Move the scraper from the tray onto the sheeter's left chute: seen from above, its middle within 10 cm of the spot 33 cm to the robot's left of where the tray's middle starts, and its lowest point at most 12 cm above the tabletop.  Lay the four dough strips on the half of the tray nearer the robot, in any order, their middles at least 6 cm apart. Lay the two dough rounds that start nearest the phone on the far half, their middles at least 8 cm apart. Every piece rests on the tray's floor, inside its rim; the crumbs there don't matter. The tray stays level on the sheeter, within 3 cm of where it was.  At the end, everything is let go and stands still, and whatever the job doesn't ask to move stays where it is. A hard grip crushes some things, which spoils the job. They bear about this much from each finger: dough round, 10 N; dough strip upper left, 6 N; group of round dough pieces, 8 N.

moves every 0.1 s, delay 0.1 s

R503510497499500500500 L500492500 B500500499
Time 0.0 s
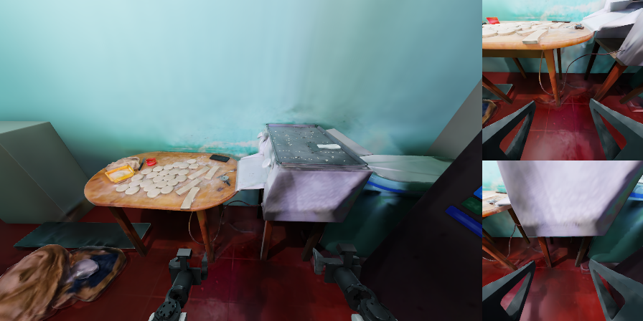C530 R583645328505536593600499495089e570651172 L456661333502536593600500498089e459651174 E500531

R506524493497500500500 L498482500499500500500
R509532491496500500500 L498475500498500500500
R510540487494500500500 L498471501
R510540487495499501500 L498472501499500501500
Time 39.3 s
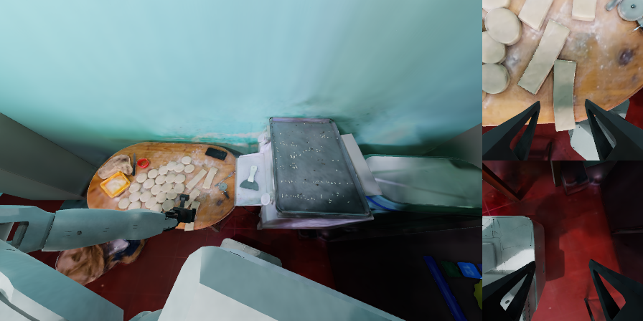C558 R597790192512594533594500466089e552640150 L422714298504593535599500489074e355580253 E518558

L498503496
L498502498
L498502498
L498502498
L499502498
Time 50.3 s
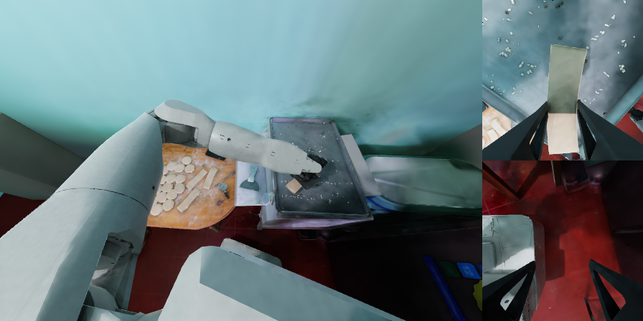C558 R597791192512594533594500466089e553640152 L571651320529594520556500417044e451580330 E518558

Re497501493 L537503488499505501500
Re496501493 L539500490500505500500
Re497501493 L540498490500505500500
Re497501493 L540496490500505500500
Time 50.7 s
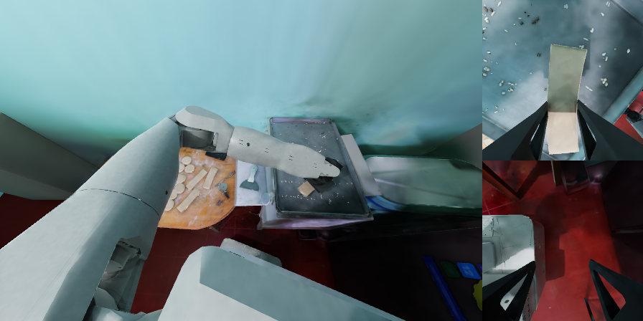C558 R597791192512594533594500466089e553640152 L582653316528594517552500415044e463583329 E518558

Re497501493 L540496491501505499500
Re497501493 L540497491501504499500
Re497501493 L539498491500504500500
Re497501493 L537503491500504500500
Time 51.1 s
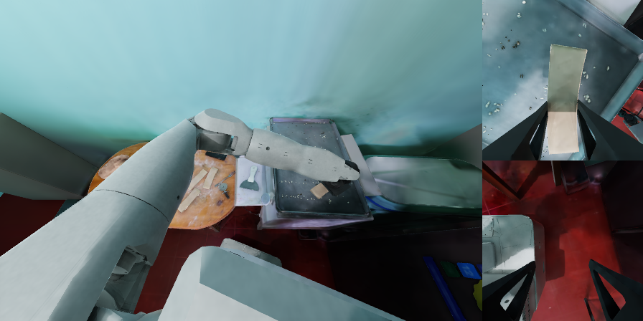C558 R597791192512594533594500466089e553640152 L597653313529594517548500412044e476584326 E518558

Re497501493 L533507491500503500500
Re496501493 L521506493
Re497501493 L512510494
Re497501493 L507513496
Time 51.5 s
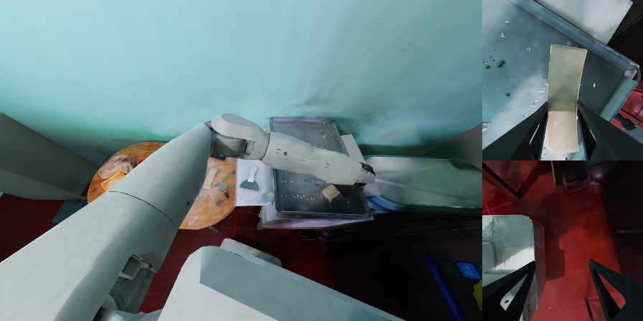C558 R597791192512594533594500466089e553640152 L608655311531594516546500411044e486585322 E518558

Re497501493 L505515500
Re496501493 L504512497
Re497501493 L504508496
Re496501493 L503506497
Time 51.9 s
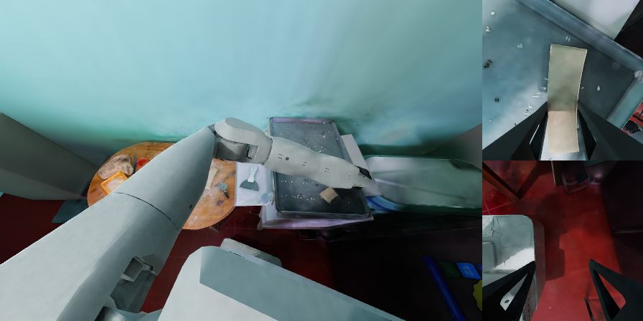C558 R597791192512594533594500466089e553640152 L608661311530594516546500411044e488587321 E518558

Re497501493 L503505499e501508498
Re497501493 L502505499e501508498
Re496501493 L502506499
Re496501493 L501507498
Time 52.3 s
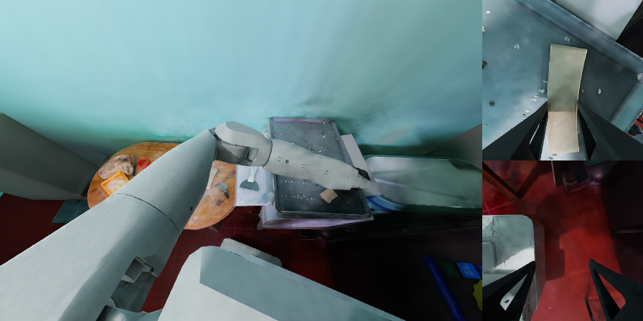C558 R597791192512594533594500466089e553640152 L609663311530594516546500411044e488589320 E518558

Re497501493 L501503498
Re497501493 L502500498
Re497501493 L502498498
Re497501493 L502498498
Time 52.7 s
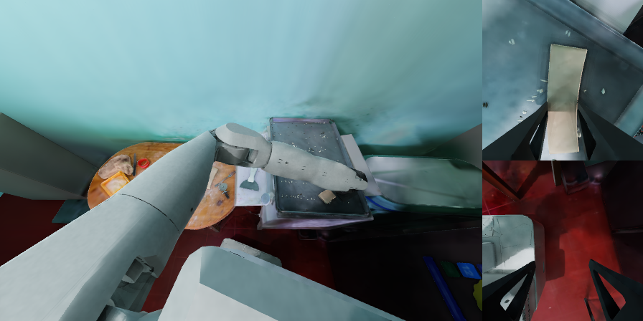C558 R597791192512594533594500466089e553640152 L609665311530594516546500411044e488590319 E518558

Re497501493 L502499498
Re496501493 L502499498
Re496501493 L502498498
Re496501493 L501498499
Re497501493
Re497501493
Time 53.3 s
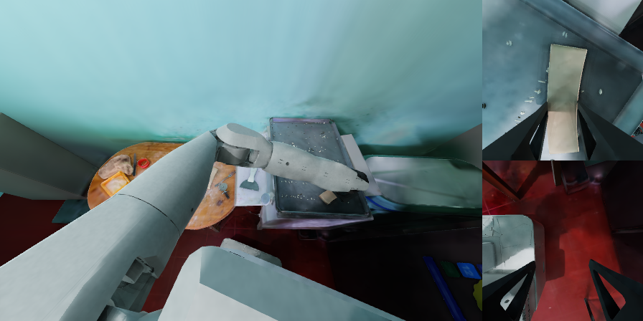C558 R597791192512594533594500466089e553640152 L609665310530594516545500411044e488590319 E518558

Re497501493
Re497501493
Re497501493
L500499500500500500531
L500499500500500500531
L499487500500500500519
L499475500
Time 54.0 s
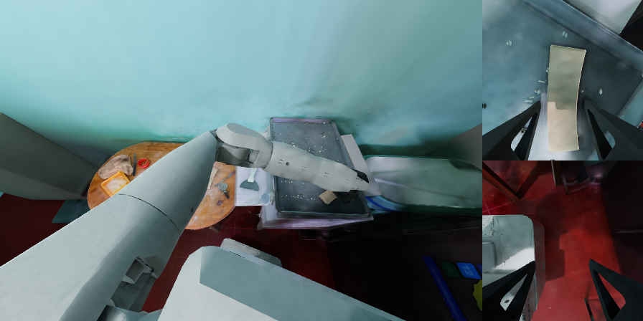C558 R597791192512594533594500466089e553640152 L609665310530594516545500411073e488590319 E518558

L492466502
L484464508
L471477513
L464489515501498500500
